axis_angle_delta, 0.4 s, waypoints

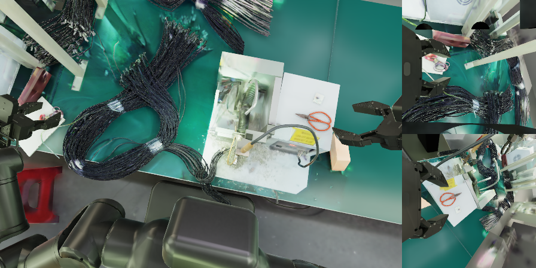R 428 -341 254, 32 50 -80, 84 -54 0, 90. L 306 618 86, 59 -5 -80, -28 -95 -15, 67. Camera 155 27 992, 19 4 -98, 20 -98 0

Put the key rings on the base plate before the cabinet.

right position: 0.0 0.0 0.0; gripper: 9.0
left position: 1.3 1.1 -0.7; rotation: -0.05 0.59 0.81 4.5; gripper: 6.6
